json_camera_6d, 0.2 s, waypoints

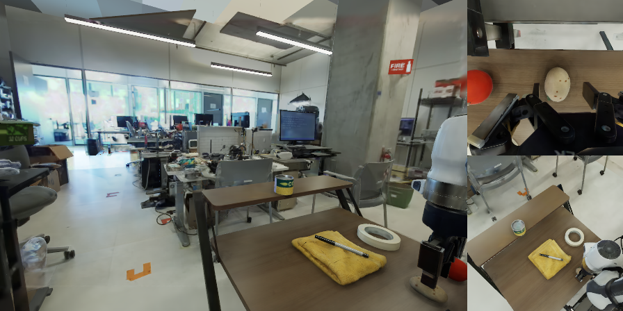R 434 263 414, -3 99 17, -89 5 -46, 64. Camera 368, 3 -98 -17
{"arm": {"position": [0.434, 0.263, 0.414], "rotation": [0.458, 0.165, -0.873, -0.888, 0.050, -0.457], "gripper": 0.064}}

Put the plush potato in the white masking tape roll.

{"arm": {"position": [0.432, 0.280, 0.424], "rotation": [0.457, 0.164, -0.874, -0.889, 0.049, -0.455], "gripper": 0.064}}
